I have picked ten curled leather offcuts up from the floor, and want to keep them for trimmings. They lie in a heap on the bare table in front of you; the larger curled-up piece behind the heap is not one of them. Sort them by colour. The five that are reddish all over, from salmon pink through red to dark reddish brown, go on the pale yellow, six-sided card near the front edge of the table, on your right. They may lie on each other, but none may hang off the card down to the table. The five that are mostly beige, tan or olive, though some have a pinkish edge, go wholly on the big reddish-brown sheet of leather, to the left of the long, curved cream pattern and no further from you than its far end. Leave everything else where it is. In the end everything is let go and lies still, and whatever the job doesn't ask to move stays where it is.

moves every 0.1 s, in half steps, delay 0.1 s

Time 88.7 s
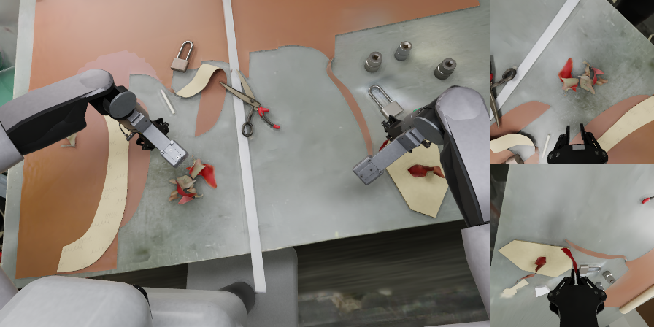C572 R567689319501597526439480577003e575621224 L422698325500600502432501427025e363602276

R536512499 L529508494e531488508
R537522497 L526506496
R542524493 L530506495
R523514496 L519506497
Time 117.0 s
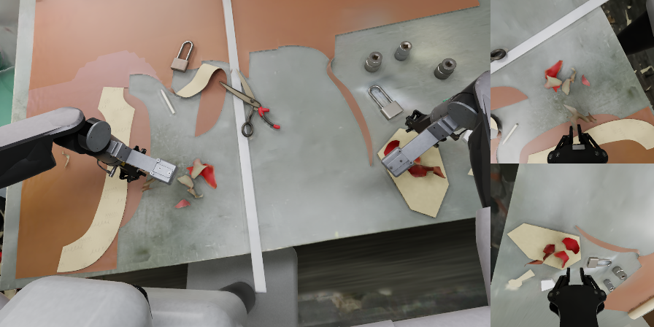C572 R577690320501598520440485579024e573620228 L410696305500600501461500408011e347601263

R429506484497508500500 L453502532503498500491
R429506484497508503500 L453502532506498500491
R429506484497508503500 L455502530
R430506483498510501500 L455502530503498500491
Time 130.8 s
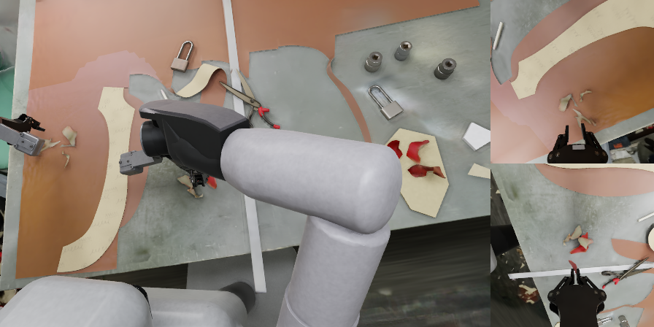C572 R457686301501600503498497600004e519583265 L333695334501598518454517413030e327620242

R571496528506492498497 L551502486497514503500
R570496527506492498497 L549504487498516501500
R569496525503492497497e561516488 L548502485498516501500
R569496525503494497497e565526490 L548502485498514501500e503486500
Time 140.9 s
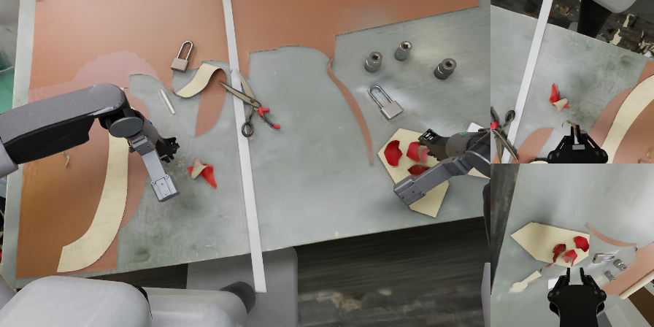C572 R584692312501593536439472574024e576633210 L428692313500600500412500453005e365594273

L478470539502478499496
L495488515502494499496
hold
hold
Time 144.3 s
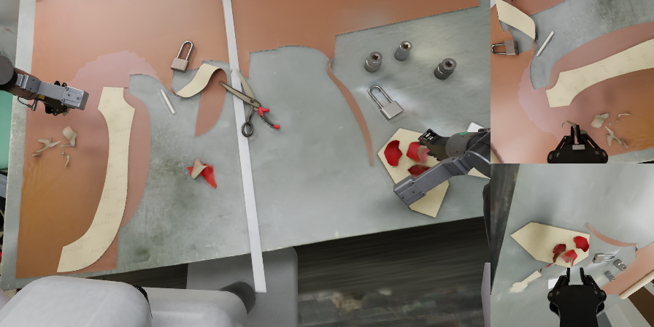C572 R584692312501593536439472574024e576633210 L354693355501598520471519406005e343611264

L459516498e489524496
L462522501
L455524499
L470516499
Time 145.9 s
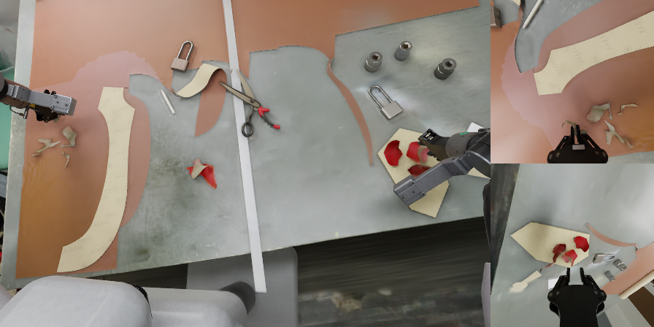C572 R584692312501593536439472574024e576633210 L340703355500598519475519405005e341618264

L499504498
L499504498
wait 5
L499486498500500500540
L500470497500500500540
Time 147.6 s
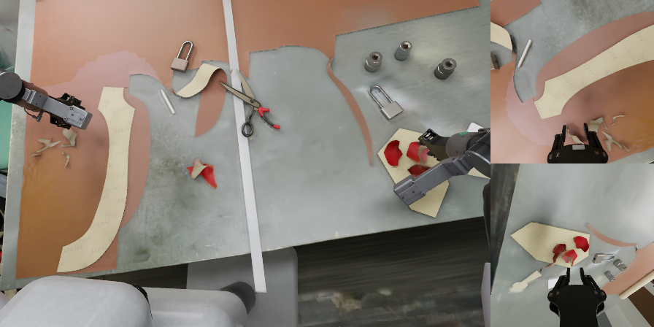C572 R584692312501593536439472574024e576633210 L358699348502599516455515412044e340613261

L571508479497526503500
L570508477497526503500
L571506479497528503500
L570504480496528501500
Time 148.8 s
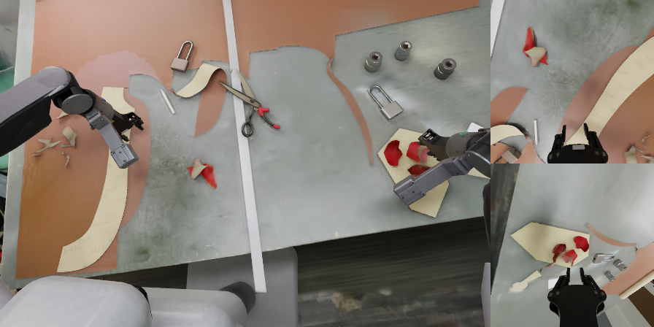C572 R584692312501593536439472574024e576633210 L399702334503600507414506449044e350609270

L570500474496526501500
L570500474495528504500e546480524
L572498473495528504500e552476524
L570496477497528503500
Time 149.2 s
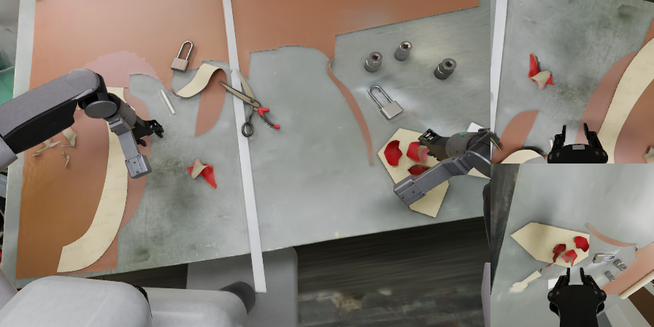C572 R584692312501593536439472574024e576633210 L413702329502600504406503465044e358607275

L568496479497526503500
L570496477497526503500
L542498485498516501500
L539498488498510501500e535484507
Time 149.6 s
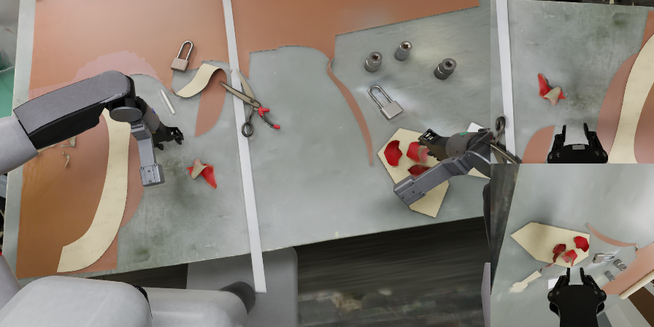C572 R584692312501593536439472574024e576633210 L426702325501600502402501482044e367604279

L541500486497508500500e538482507
L544496486500508500500
L522496495
L520496496
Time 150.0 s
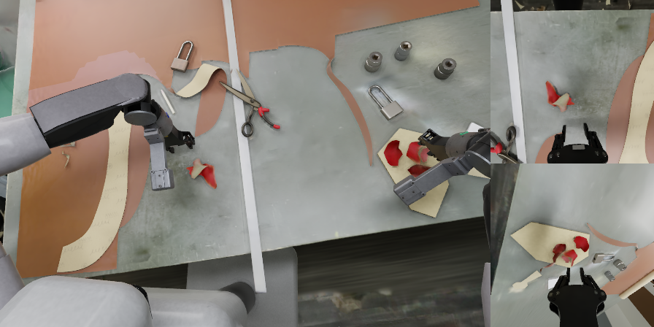C572 R584692312501593536439472574024e576633210 L433703322500600500401500487044e373603281

L525496495
L526496494
L519496494
L515496495e518488500
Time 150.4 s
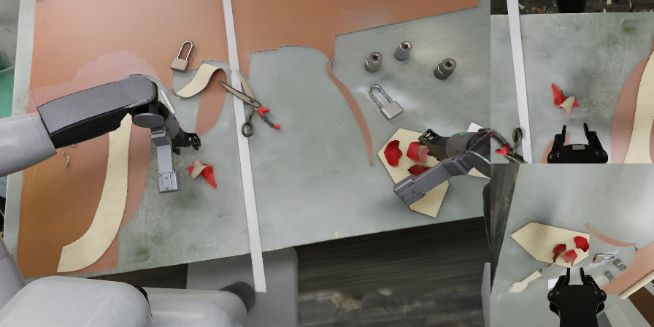C572 R584692312501593536439472574024e576633210 L437702321500600501401501488044e375602281

L515498495e518488500
L513496500
L513496500
L510496499
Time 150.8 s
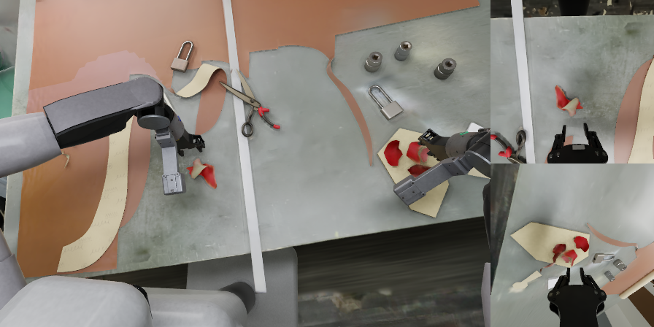C572 R584692312501593536439472574024e576633210 L439703320500600500401500488044e378601281

L507496499
L503496500
L503496500
L503496500
L501496502
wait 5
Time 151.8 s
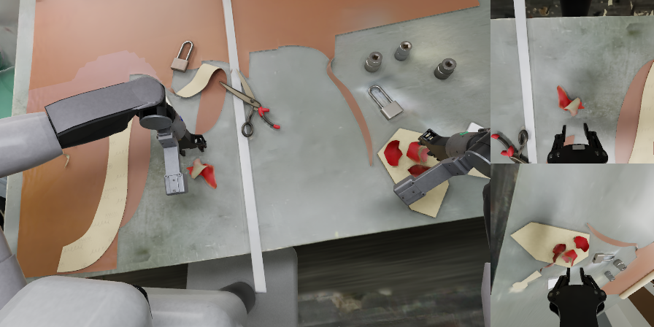C572 R584692312501593536439472574024e576633210 L440702320501600501401501488044e379601282

L500500500500548500517
L500500500500594500517
L504506489498576501511
L509510479497544500500
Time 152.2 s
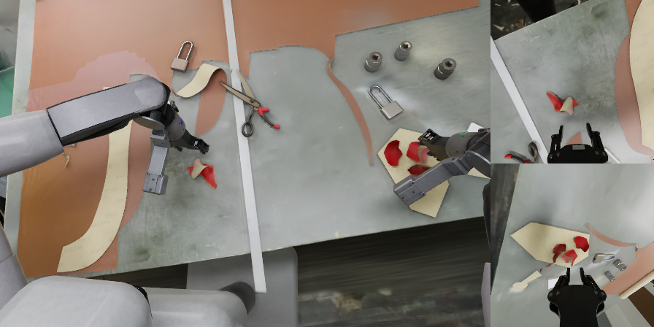C572 R584692312501593536439472574024e576633210 L440701320500600501404500527059e379602282

L510512475497536500500
L509512474497538500500
L506512474499536498500
L508512475499534498500
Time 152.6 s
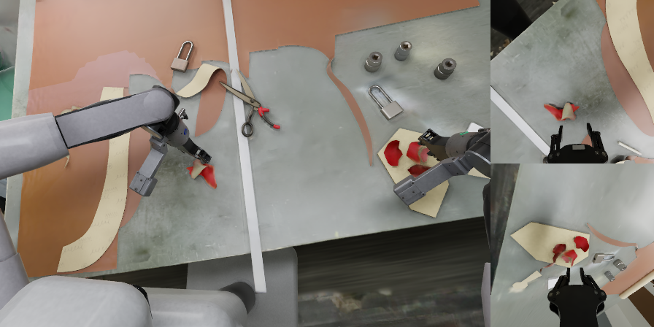C572 R584692312501593536439472574024e576633210 L442703317500600501415500553060e379604283

L504510480497520500500
L504512486497512500500
L501512489500512500500
L501514486497512500500e504500502
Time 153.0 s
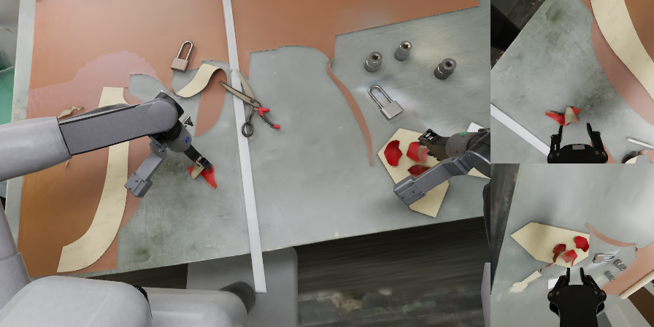C572 R584692312501593536439472574024e576633210 L443704314500600501424500565060e378607284

L501512489497508500500e507494499
L496512498
L497512500
L499514498
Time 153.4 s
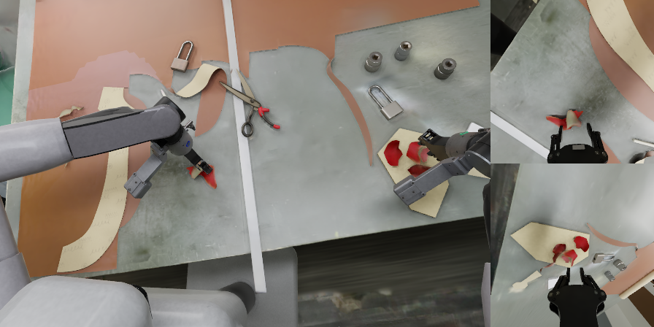C572 R584692312501593536439472574024e576633210 L443706313501600500427500568060e378607284

L499510496
L499506496e507494499
L500504497e506492498
hold
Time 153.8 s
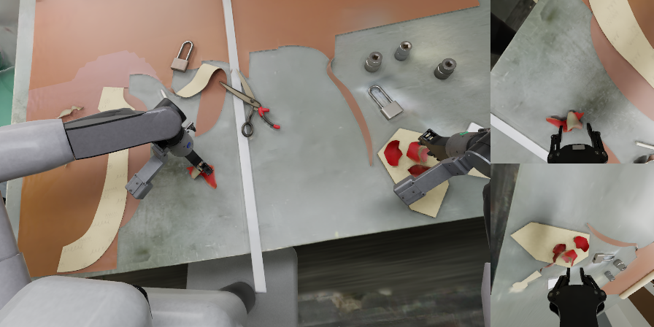C572 R584692312501593536439472574024e576633210 L443708312501600500427501568060e379607284

hold
hold
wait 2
L500502500500500500460
L500502500500500500460
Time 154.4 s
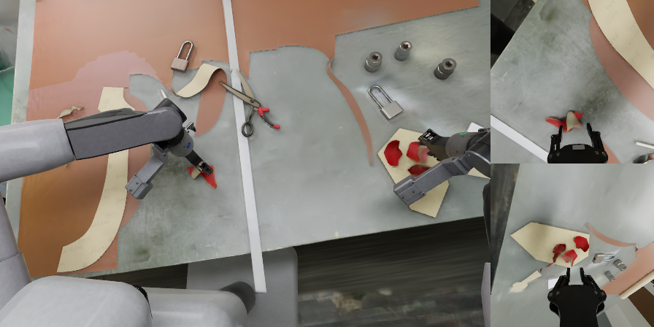C572 R584692312501593536439472574024e576633210 L443708313501600500427500568055e379607284

L500500500500500500460
L500500500500500500470
L500500500500500500483e510484497
Le512482495
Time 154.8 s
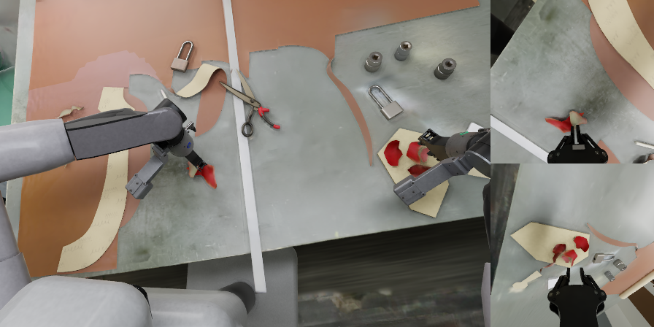C572 R584692312501593536439472574024e576633210 L443708312501600500427501568002e379606284

L495488504
L498478501
L498472504
L495472510
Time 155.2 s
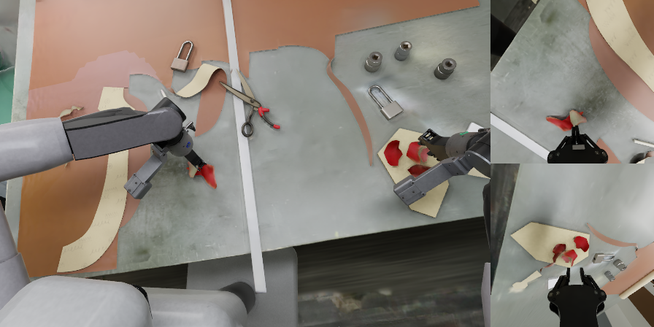C572 R584692312501593536439472574024e576633210 L443706313500600500427500568000e380603283

L489472518500486500500e507466486
L485468526499472498500e510460484
L478468539503468500500
L475470545503466500500
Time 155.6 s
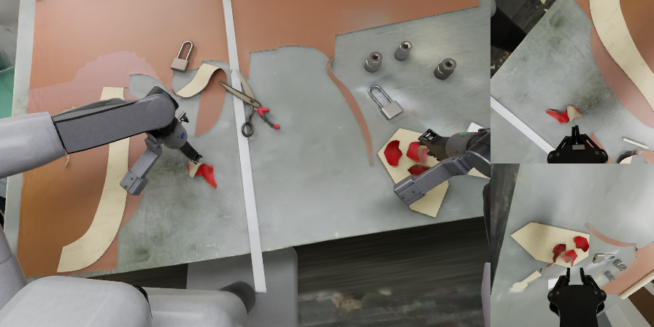C572 R584692312501593536439472574024e576633210 L441700316501600499419501559000e381598281

L474470543503464500500
L472470545503464500500
L474470543503464500500e489498496
L475470545503464500500e484508500
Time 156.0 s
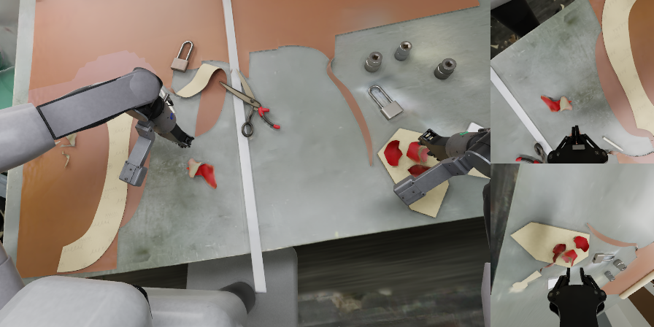C572 R584692312501593536439472574024e576633210 L435695323500600500407500538000e381594279

L491482526500478497500
L498494513500492497500
hold
hold
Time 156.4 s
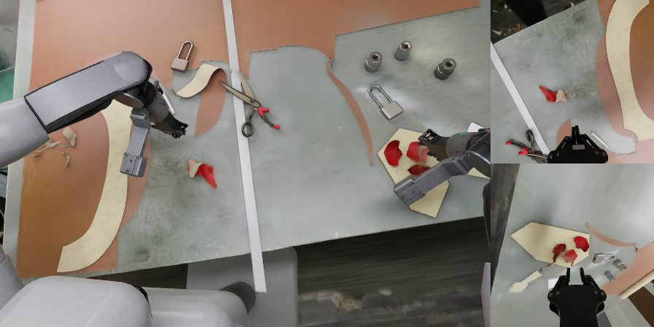C572 R584692312501593536439472574024e576633210 L433692327500600500404499526000e379595279

hold
hold
hold
hold
hold
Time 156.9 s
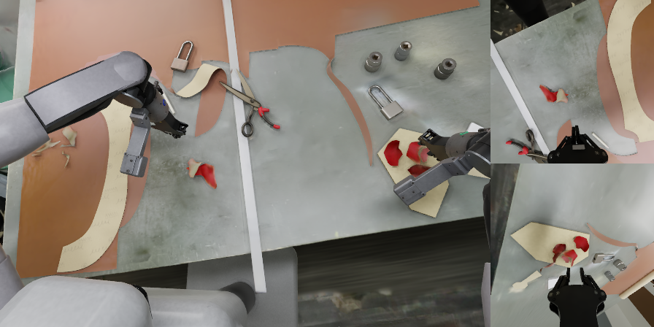C572 R584692312501593536439472574024e576633210 L433692327500600500403500526000e380595279

hold
L515510484500506500524
L528522465500512500524
L533526456500516500520
L529526460498514501505e493524511
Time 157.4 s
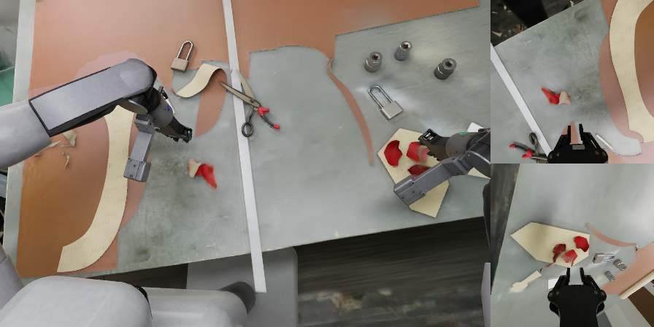C572 R584692312501593536439472574024e576633210 L436694324501600501405500530022e380595279

L524520469498510501500e493526511
L514514480499506498500
L510510484
L511512485499504498500
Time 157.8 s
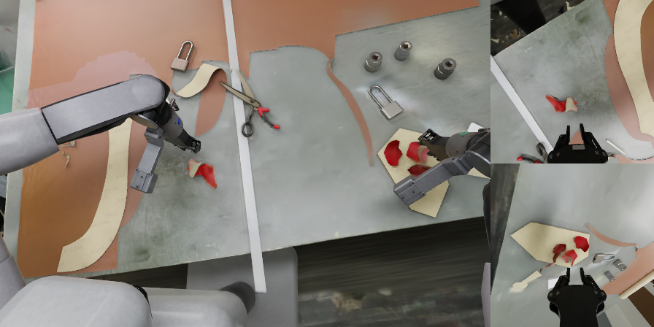C572 R584692312501593536439472574024e576633210 L440697319500600501406500535024e379598281

L511512482
L510510484498504501500
L511508485
L510510487498504501500
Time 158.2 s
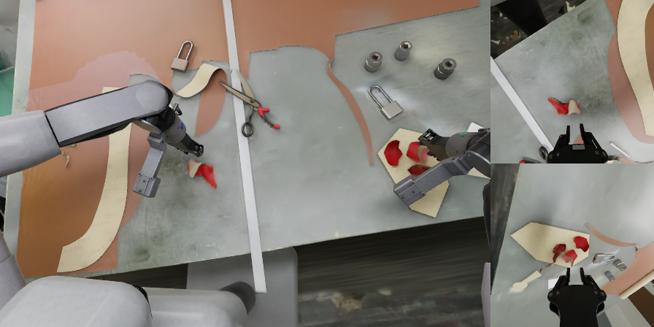C572 R584692312501593536439472574024e576633210 L442698317501600501407500537024e380599281

L510510487
L508508488500504500500
L506506492e497510503
L503504495
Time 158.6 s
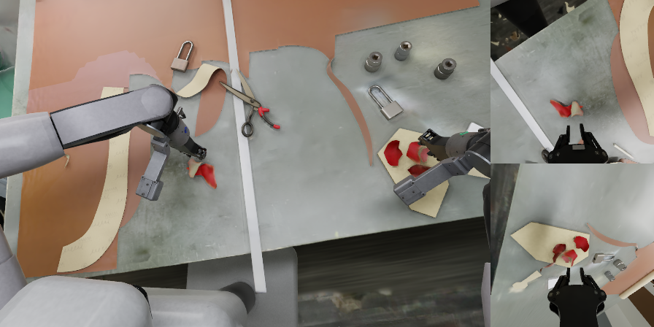C572 R584692312501593536439472574024e576633210 L443700316500600501408500538024e380599281

L500502497
hold
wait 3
L495514488
L492524481
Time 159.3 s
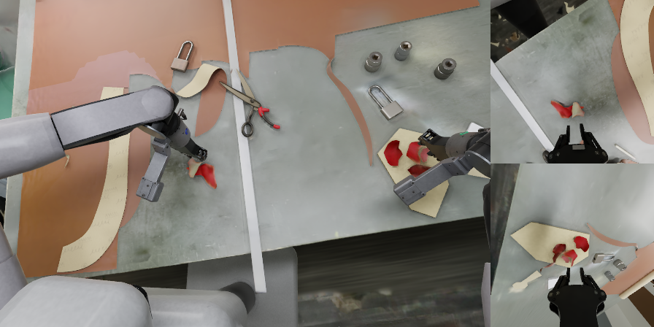C572 R584692312501593536439472574024e576633210 L443700315501600501408500539024e380600282

L492528478
L494518487
L497516490
L498516494
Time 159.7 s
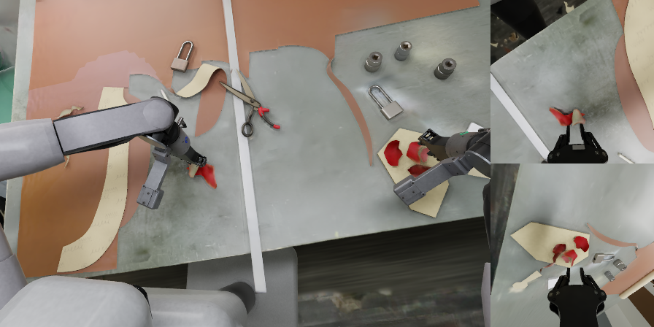C572 R584692312501593536439472574024e576633210 L442704312501600501408500539024e378602282

L496516493
L498514494
L499510496
L497510497
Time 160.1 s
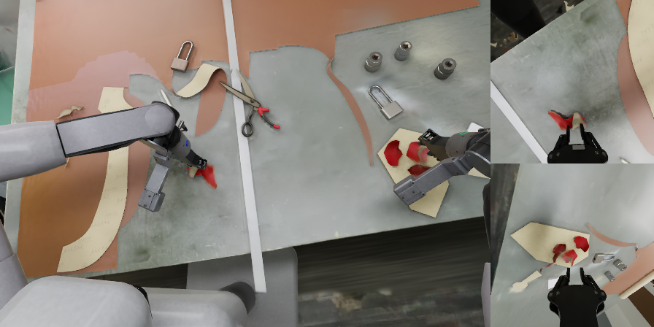C572 R584692312501593536439472574024e576633210 L442707311501600501408500539024e378603282

L499512498
L499512498
L499508498
hold
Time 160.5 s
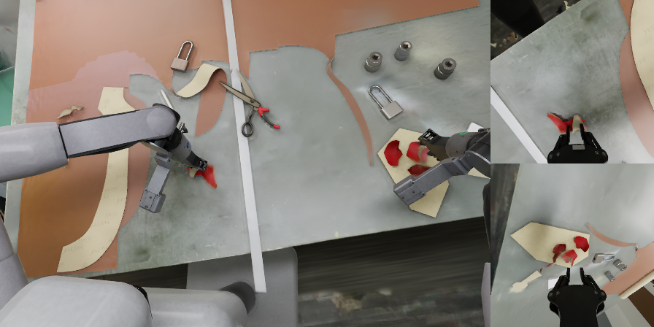C572 R584692312501593536439472574024e576633210 L441709311501600501408500539024e378604283

hold
hold
L500504500500500500476
L500508500500500500476
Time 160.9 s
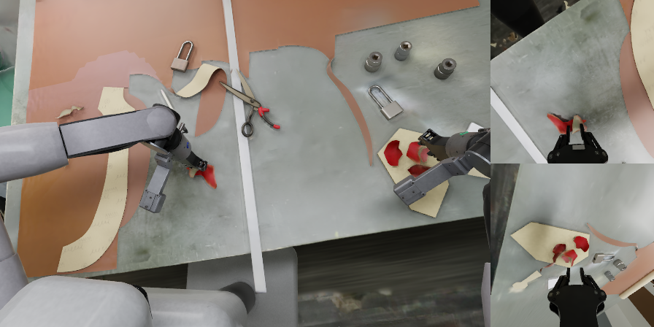C572 R584692312501593536439472574024e576633210 L441709311501600501408500539020e378604283

L500506500500500500486
L500504500500500500494
L500504500500500500494
L500504500500500500494
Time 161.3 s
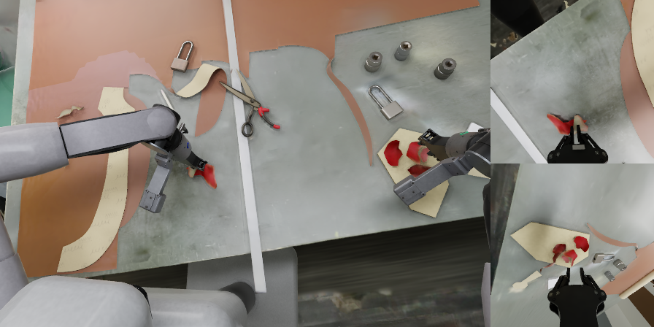C572 R584692312501593536439472574024e576633210 L441709311501600501408500539007e378604283

L500496500
L500490500
L498484501
L498480504
L492472509500494500500
L487466516500486500500
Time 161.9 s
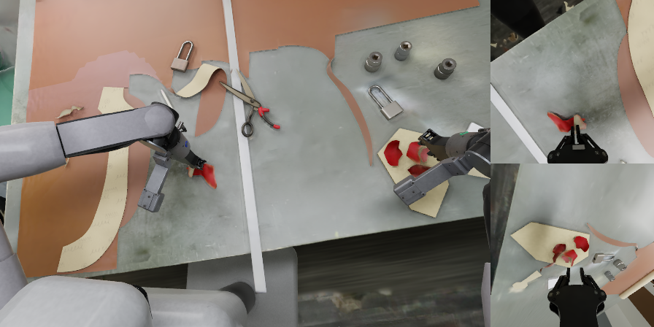C572 R584692312501593536439472574024e576633210 L441707311500600500408500538004e377603282

L476462531500472500500
L468464540500464500500
L464464547503460500498e477490488
L464464544503460500498e480490488
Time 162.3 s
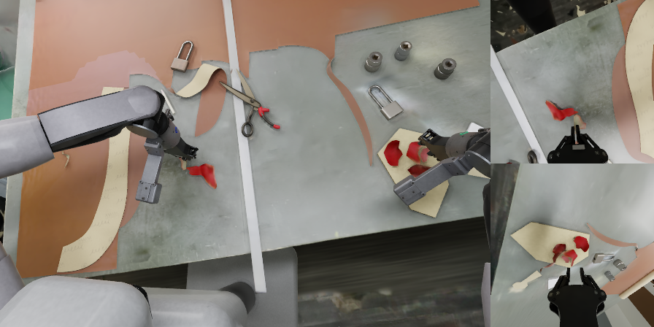C572 R584692312501593536439472574024e576633210 L436700316500600499402500519003e375599280

L467464541502460499498
L465464543503460500498
L479478528503476500498
L493490511500494500498
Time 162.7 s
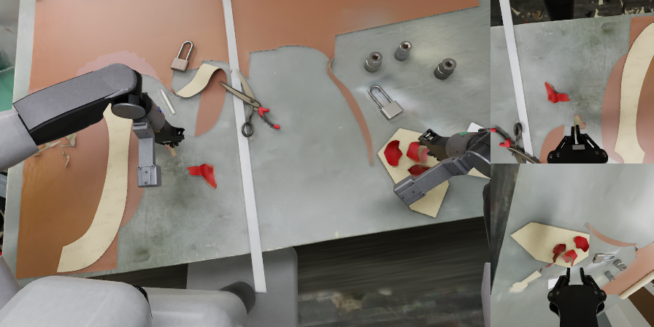C572 R584692312501593536439472574024e576633210 L430695323500600500400500493003e372598278

hold
hold
hold
hold
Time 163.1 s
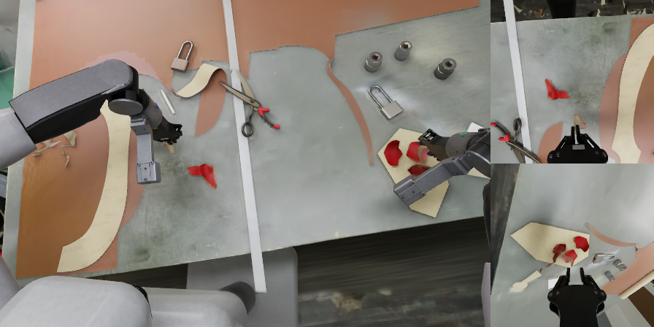C572 R584692312501593536439472574024e576633210 L429694324500600500400500491003e371597278

R472502501498508501536 L480500501503496500498
R443504498497514503536 L457500502504490499498
R426506497494514502525 L443500504506486498498
R428510496493514504507 L443500504506486498498
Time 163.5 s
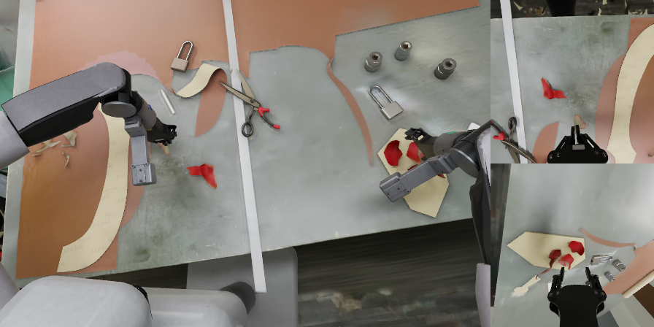C572 R578692312503594535445472579056e576633211 L424694324501600502401501487003e368597276

R426508497494514502500 L443500504504486499498
R428508496494514502500 L444500505503486497498
R427510494493514504500 L444500505505486496498
R430510494491514502500 L444500503506486498498e444520471
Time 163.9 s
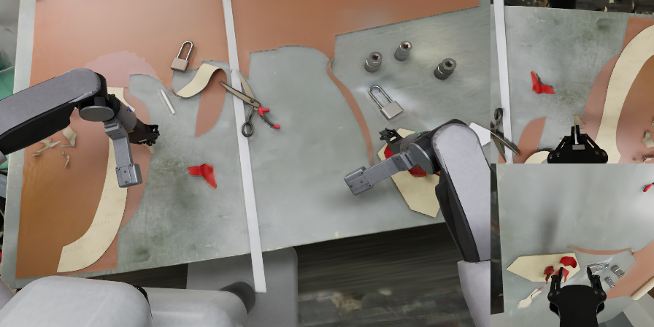C572 R563693312504595531456473586060e576630214 L413695325502600505402503478003e359598271

R431508496493514501500 L444500503506486498498e444524471
R428508496493514501500e497484537 L449502502505486496498
R428510496494512502500e494486539 L448502500503488497498
R425514493493512504500 L446500501506488498498
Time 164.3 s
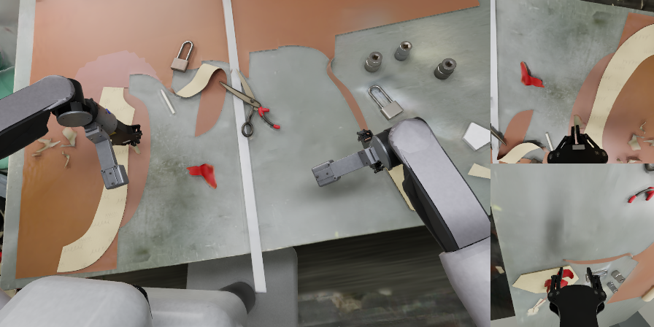C572 R550694312505596527468476592060e575625220 L403695325502600508405505469003e349601266

R428512496493514501500 L444500503506486498498e455524465
R428508498493514501500 L445500500505486496498e455530465
R426508497494514502500 L448502500505486496498
R428506498496514501500 L448502500503486497498
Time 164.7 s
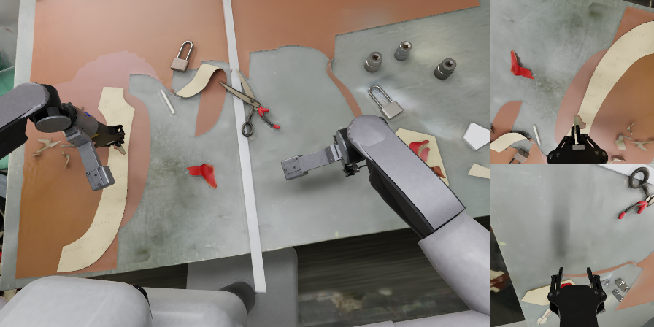C572 R535696310506597522480480596060e573620229 L392695325503599512408507461003e341605259

R428508498494512502500 L445500500504486499498
R428508498494512502500 L443500501506486498498
R428508498496514501500 L446500499506486498498e463534460
R426508500496514501500 L446500499506486498498e466536460
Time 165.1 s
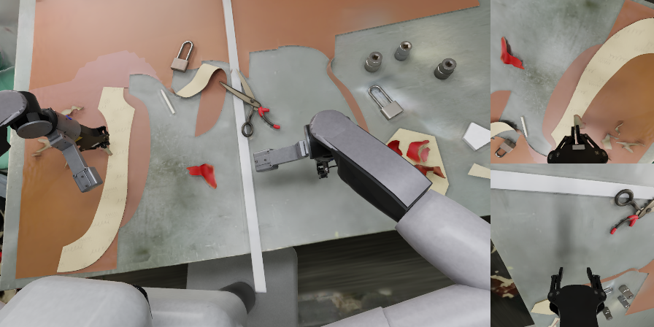C572 R521697310506598517492483598060e569616240 L381696325503599515412509453003e335608252

R426508497494514502500 L448502497505486496498
R428508498494514502500 L445504497503486497498
R429508500495514504500e461490556 L445500497503488497498
R426508500495514504500e460492555 L445500497506488498498
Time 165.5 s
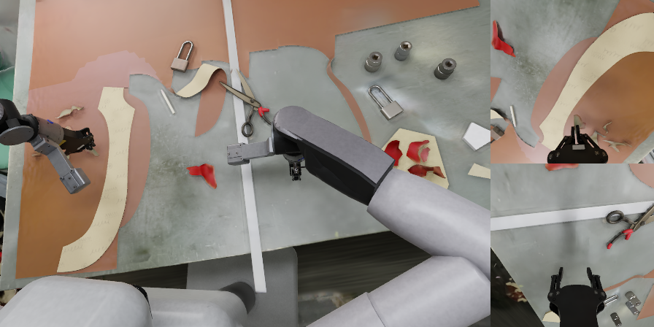C572 R507699309505599513504487599060e563614251 L371696325503598518417512446003e330614245

R429506500496514501500 L442500497506486498498
R428506498494514502500 L445500494505486496498
R428508498494514502500 L445498494506486498498
R426510500494516502500 L444500495506486498498
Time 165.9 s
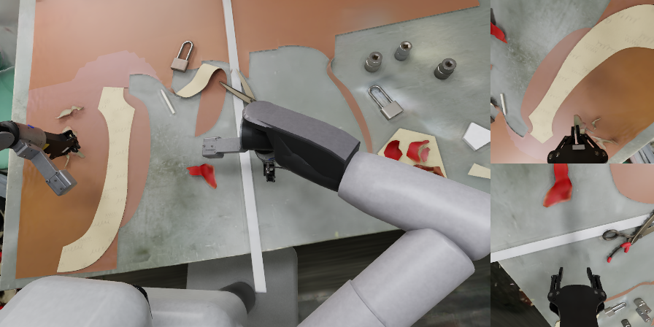C572 R493699309504600509516491598060e554614261 L360696324502598521422515439003e326618238

R424510497495516504500 L445500494506486498498
R434504503497514500500 L444500495504486499498
R437502506497514500500 L445500494503486497498
R434504506497514500500 L444500495505486496498
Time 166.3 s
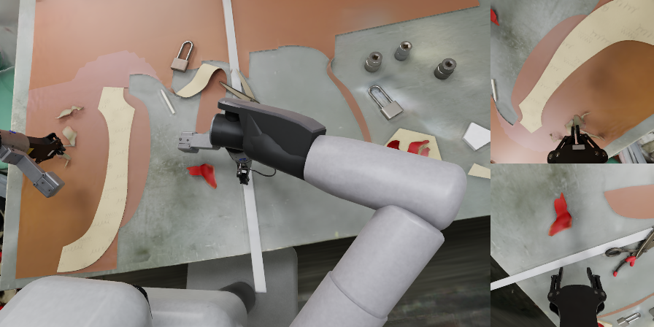C572 R478701308501600504528496596060e543609269 L349697322501597524428518433003e324623231

R434504503497514500500e430472528 L444502495504490499498
R433502502497514500500e430478526 L444504495
R461500504499508498500 L467502499
R464502504 L473510499
